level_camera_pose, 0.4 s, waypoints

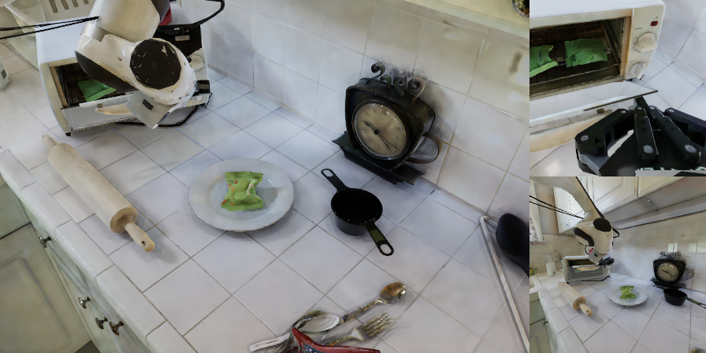R -177 521 847, -7 62 78, 99 -2 11, 0. Camera 659, 0 67 74, 100 0 0
R456630462493562578599498511000

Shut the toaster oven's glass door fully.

R448622476491562578599500512000
